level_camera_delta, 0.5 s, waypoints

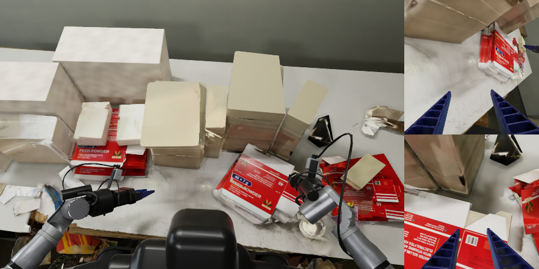R 400 1081 361, 11 75 65, 97 5 -23, 42. L -216 1074 296, 76 51 41, 63 -73 -27, 62. Camera 1242, 0 89 45, 100 0 0

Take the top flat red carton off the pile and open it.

R503539518485529500468 L613550494466486466489
